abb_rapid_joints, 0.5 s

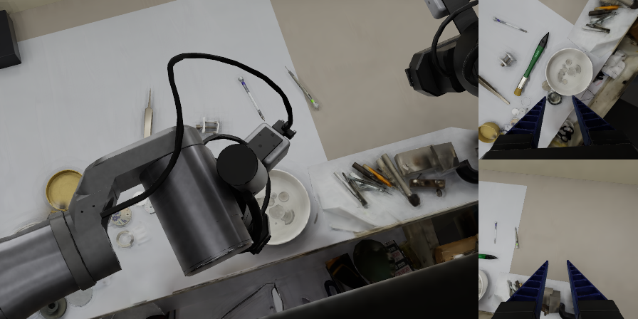R joints -19 -49 13 -102 -42 70 -74, 437 -326 92, 49 7 -87, 14 -99 0, 39. L joints -60 28 -69 -96 49 75 66, 322 -26 54, 13 -22 -97, -84 -54 0, 55. Camera 140 23 884, 29 -9 -95, -29 -96 0
T_ROB_R: MoveAbsJ [-18.6,-48.6,12.6,-102.3,-42.2,70.0,-74.0], vmax, fine, tool0;
T_ROB_R: g_MoveTo 39.2;
T_ROB_L: MoveAbsJ [-60.1,27.5,-69.0,-96.2,49.4,74.7,66.3], vmax, fine, tool0;
T_ROB_L: g_MoveTo 55.0;

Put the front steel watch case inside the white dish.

T_ROB_R: g_MoveTo 39.7;
T_ROB_L: MoveAbsJ [-61.3,33.7,-70.0,-97.2,57.6,70.0,88.6], vmax, fine, tool0;
T_ROB_L: g_MoveTo 55.7;
